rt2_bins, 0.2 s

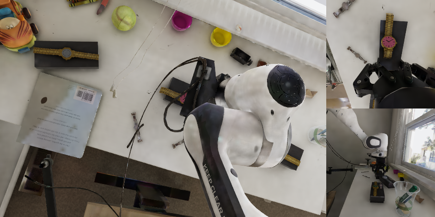R 504 34 17, 0 1 -100, 99 -14 0, 66. Camera 388 282 709, 11 -19 -98, 19 -96 21

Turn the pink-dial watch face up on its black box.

0 128 128 128 128 127 129 179
